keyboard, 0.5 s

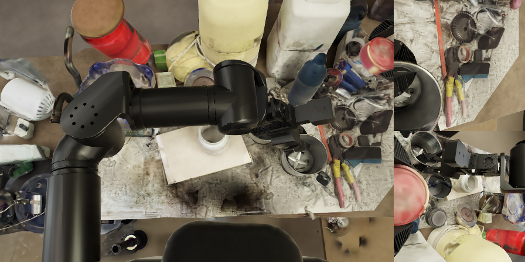R 318 529 305, -68 73 -5, -8 -1 100, 75. L 230 762 197, 58 81 -7, -2 -7 -100, 11. Camera 868, -7 95 29, 100 7 0

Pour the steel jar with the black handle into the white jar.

R> x41 L> a2 r2 s1 x11
